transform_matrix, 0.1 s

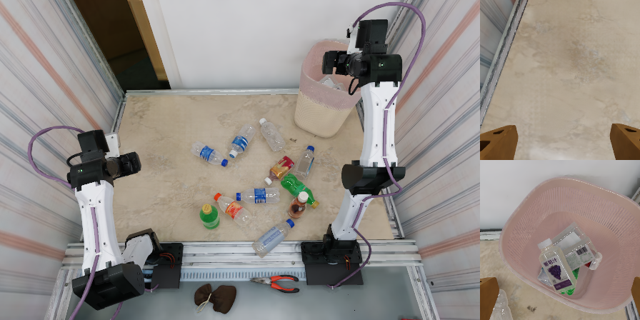R 480 -320 416, 80 -10 -60, -8 -99 6, 92. L 230 377 238, 54 17 -83, 30 -95 0, 63. Camera -166 0 962, 49 0 -87, -1 -100 -1
right matrix: 0.601 -0.083 0.795 0.480 -0.005 -0.995 -0.100 -0.320 0.799 0.056 -0.598 0.416; gripper: 0.092
left matrix: 0.790 0.299 0.535 0.230 0.246 -0.954 0.169 0.377 0.561 -0.002 -0.828 0.238; gripper: 0.063

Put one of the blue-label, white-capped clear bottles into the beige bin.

right matrix: 0.606 0.017 0.795 0.485 0.075 -0.997 -0.036 -0.305 0.792 0.081 -0.605 0.410; gripper: 0.093
left matrix: 0.791 0.298 0.534 0.230 0.246 -0.955 0.169 0.377 0.560 -0.002 -0.828 0.237; gripper: 0.064
